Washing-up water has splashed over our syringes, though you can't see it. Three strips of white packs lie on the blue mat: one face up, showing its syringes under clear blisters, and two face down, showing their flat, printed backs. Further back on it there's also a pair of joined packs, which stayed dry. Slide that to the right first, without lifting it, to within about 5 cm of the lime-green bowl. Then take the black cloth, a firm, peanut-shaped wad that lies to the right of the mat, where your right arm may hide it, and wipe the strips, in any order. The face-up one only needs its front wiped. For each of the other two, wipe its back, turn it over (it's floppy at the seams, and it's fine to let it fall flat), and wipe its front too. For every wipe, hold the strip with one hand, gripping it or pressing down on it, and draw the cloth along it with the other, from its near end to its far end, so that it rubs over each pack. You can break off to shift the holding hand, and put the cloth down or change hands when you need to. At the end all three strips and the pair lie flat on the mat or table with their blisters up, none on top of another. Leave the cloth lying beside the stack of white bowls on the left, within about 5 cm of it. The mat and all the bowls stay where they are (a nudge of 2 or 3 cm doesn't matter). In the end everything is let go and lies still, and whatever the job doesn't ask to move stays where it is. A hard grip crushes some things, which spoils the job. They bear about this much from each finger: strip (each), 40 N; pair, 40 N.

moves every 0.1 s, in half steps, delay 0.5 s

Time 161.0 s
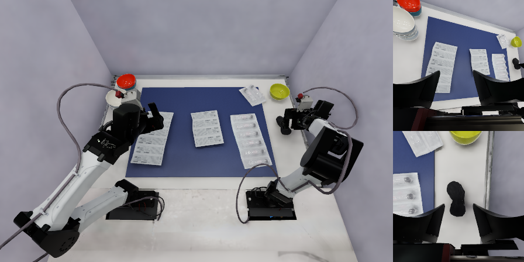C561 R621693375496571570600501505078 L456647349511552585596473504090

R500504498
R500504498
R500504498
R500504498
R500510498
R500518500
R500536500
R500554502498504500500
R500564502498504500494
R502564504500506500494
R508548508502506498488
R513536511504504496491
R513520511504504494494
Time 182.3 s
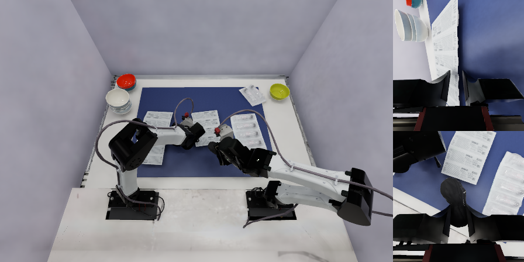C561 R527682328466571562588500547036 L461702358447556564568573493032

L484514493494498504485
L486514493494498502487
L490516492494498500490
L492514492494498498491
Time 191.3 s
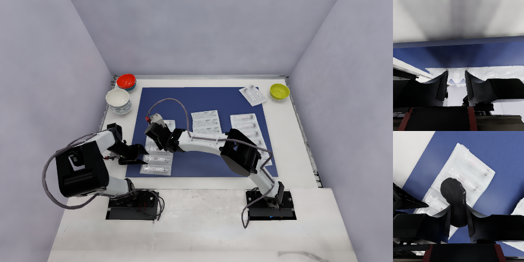C561 R458697353462572558582498557036 L438707327530595500503499600044

R502526586496476500490 L495518482492500506500
R502526586496476500490 L495518482492500506500
R502526576496476500490 L495518482492500506500
R505528564496478500490 L495518482492500506500
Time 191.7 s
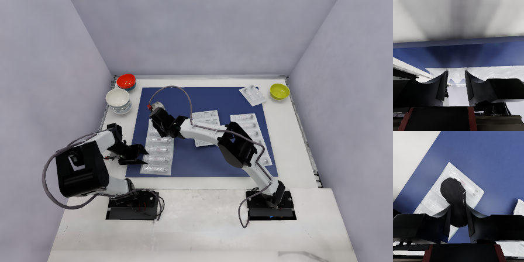C561 R458697372457571557579499561036 L438707327530595500503499600044

R504506532496480500490 L497514484494500504500
R498476510498482502490 L499510488494500502500
R504450508500490506490 L504484494496498500500
R511436521501496510490 L508456502498498496500
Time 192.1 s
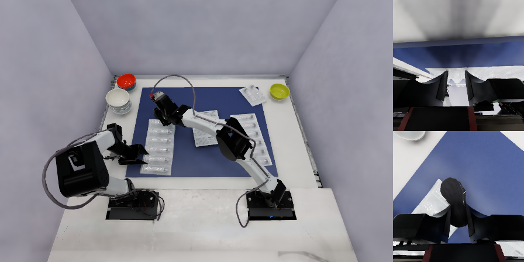C561 R457697386454569556576499565036 L438707327530595500503499600044

R540452544499508510490 L508424506
R565462563500516508490 L506392508
R572474574499524510490 L508396504
R570484574501528510490 L512412493496498496500
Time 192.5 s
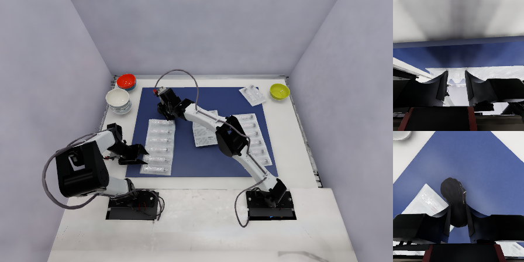C561 R460698393454570554574497567036 L438707327530595500503499600044

R544506546502524508490 L515448481490498494500
R515528521502518508490 L515468481490498494500
R496538506502510508490 L513478489492498494500
R490540498502504508490 L510480495
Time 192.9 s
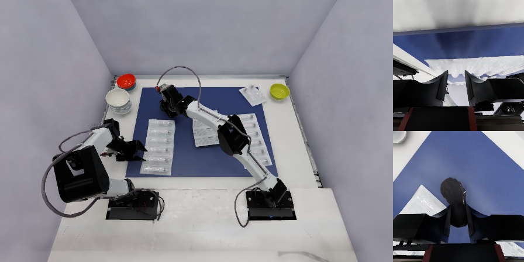C561 R466698398457571555577498563036 L437698330529596503503496600044

R488528499502500508490 L510480501
R488520499502498508490 L508482502
R488508501502498506490 L508484502
R490508501502498506490 L508490500
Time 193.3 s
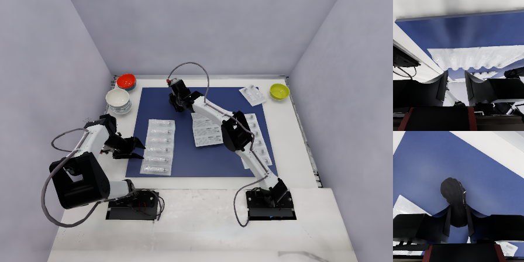C561 R475700406465571561586498551036 L437692329529596501503498600044

R490510498 L506494500
R490510498500496506490 L506496500
R492512498 L504496502
R494508496 L502498502
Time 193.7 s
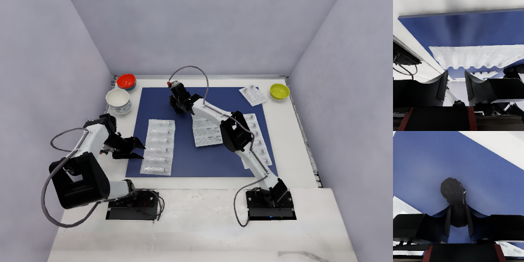C561 R475702406465570562587498550036 L437690329530595500503499600044

R494508494
R498508492
R501508490
R501508490
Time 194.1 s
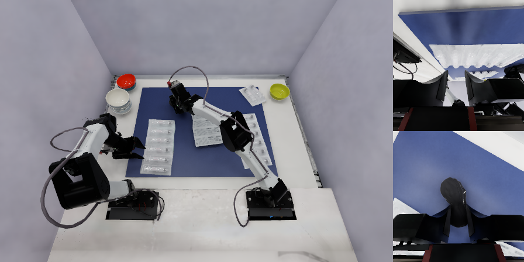C561 R474702407465569563587499550036 L438690328530595499502500600044

R501508490
R501508490494498498531
R501508490494498498531
R502506492496498498525
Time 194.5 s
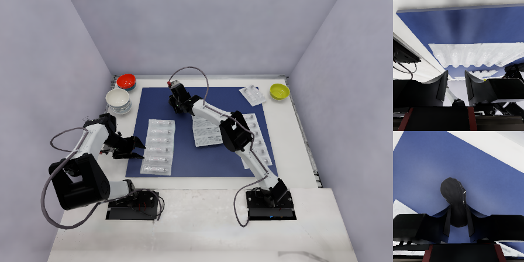C561 R474702408464567564587499550036 L438689328531595500502500600044

R504498502
R504494508
R504494508
R504494508
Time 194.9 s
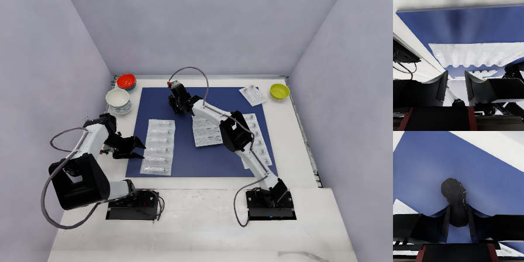C561 R473704406462569561586501552064 L438689328531595500502499600044

R506486502
R508476498
R515452489
R521428477
R530402465 L514498535507512512500
R530376463506504502500 L531496568515522525500
R564376459499510520492 L550492617526538543510
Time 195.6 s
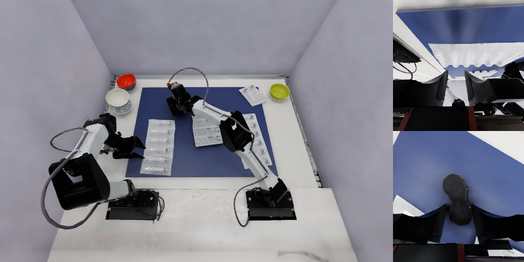C561 R473704405462570561585502552066 L438689328531595500502499600044

R598390457490518538492 L556492653533542556510
R637422451479524553484 L555496675539540564514
R650432467479528567490 L551496685543540568508
R651442478478530575484 L545496684545540570512
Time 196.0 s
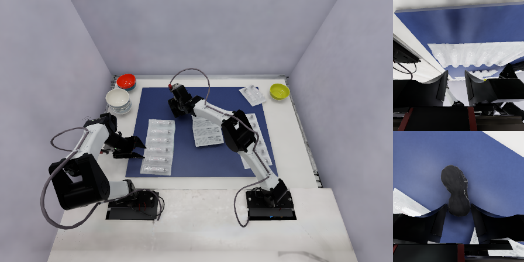C561 R478701400464573558585500552066 L441689331529596500509497600044

R640444471478526579490 L541492684546542572507
R622446464480522579484 L539490684548546575511
R616450460480520579490 L539486682548548579507
R586464468487514567493 L536492670546548576509
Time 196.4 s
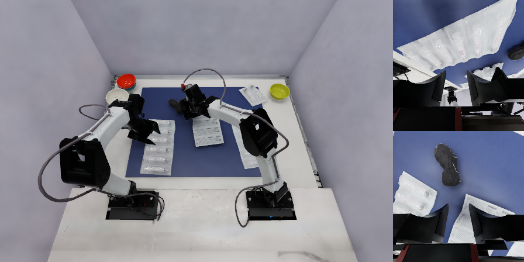C561 R499694387461576552590517541049 L455687353507599511539487591060

R557480479491508558500 L532496660544546572505
R523486489498500544500 L516510625537536562500
R504488492502496536500 L505516600531528552500
R496480502507494524500 L496510570526518539500
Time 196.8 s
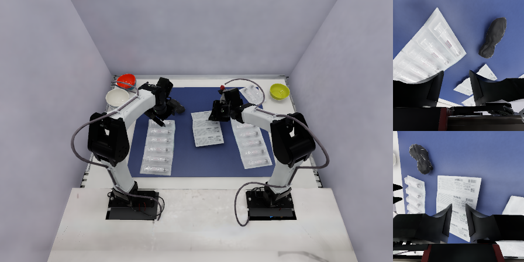C561 R527694380450571550585550516031 L467686380485593533565484575073

R494478508507494516500 L495500556523510529500
R494480510507494512500 L496488542519504519500
R494484508508496508500 L496486532517500513500
R496486508506496508500 L497488526513498511500
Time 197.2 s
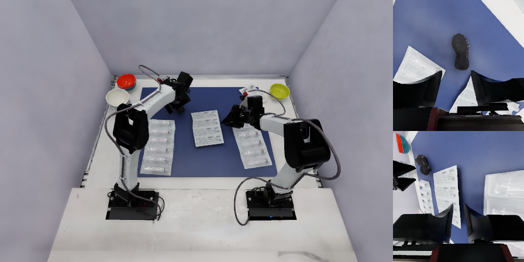C561 R537696376440563549574567504030 L474690398471581551583494556078

R498488508506498506500 L497490522512498509500
R500490506504498506500 L497492520512498509500
R500494504 L497492518512496509500
L497494516510496506500
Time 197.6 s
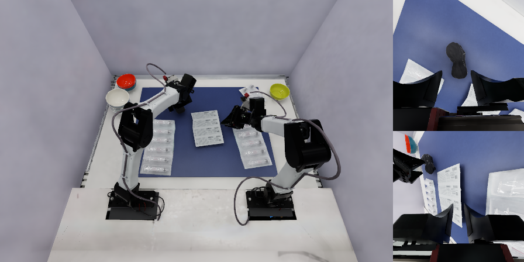C561 R537695376436560549570571505030 L474692402468576557586499550078

L497496512506498504500
L498496506
R500504498 L498496504
R500504498
